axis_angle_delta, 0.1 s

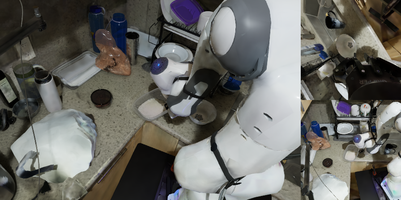R 378 133 113, 34 -36 -87, -53 69 -49, 37. Camera -264 151 855, 64 14 -76, 32 -94 9

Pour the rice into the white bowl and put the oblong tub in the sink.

position: 0.9 3.9 0.1; rotation: 0.16 0.10 -0.98 10.7; gripper: 3.7
